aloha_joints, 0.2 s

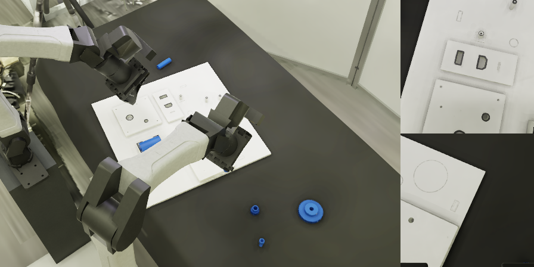R joints 13 94 74 -38 0 1, 370 -162 118, 51 11 -85, 21 -98 0, 13. L joints -17 84 61 -39 -8 -15, 308 167 106, 49 -1 -87, 0 -100 1, 31. Camera -62 -598 1098, 37 45 -81, 78 -63 0
[-0.304, 1.458, 1.072, -0.689, -0.139, -0.270, 0.41, 0.229, 1.646, 1.287, -0.662, 0.006, 0.018, 0.18]

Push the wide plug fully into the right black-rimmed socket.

[-0.186, 1.446, 1.033, -0.665, -0.085, -0.193, 0.41, 0.325, 1.648, 1.267, -0.676, 0.021, 0.040, 0.00]
